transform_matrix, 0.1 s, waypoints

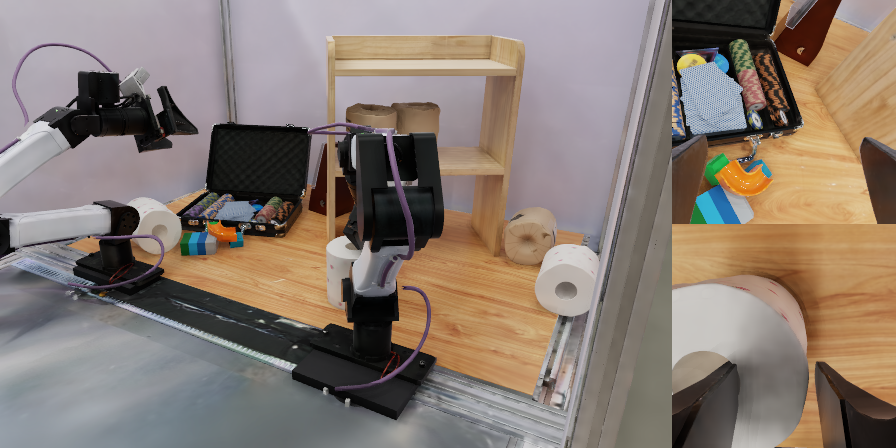R 183 -222 114, 58 4 -81, 0 -100 -5, 46. L 190 271 280, 99 -10 -14, -3 -89 46, 91. Camera -668 -616 553, 80 45 -38, 49 -87 0
right matrix: 0.816 -0.002 0.578 0.183 -0.031 -0.999 0.039 -0.222 0.577 -0.050 -0.815 0.114; gripper: 0.046
left matrix: 0.169 -0.031 0.985 0.190 0.445 -0.889 -0.104 0.271 0.879 0.456 -0.137 0.280; gripper: 0.091

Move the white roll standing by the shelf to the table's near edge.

right matrix: 0.774 -0.052 0.631 0.183 -0.067 -0.998 0.000 -0.222 0.629 -0.042 -0.776 0.154; gripper: 0.056
left matrix: 0.168 -0.031 0.985 0.190 0.445 -0.890 -0.104 0.271 0.880 0.455 -0.136 0.281
